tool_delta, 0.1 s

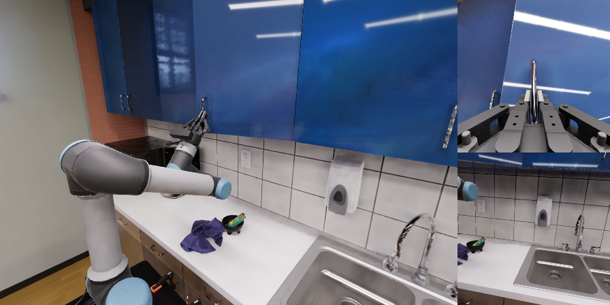R -111 103 947, 33 -71 63, 89 0 -46, 8. Camera 751, 0 27 96, 100 0 0

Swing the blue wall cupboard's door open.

R518502482505501505492
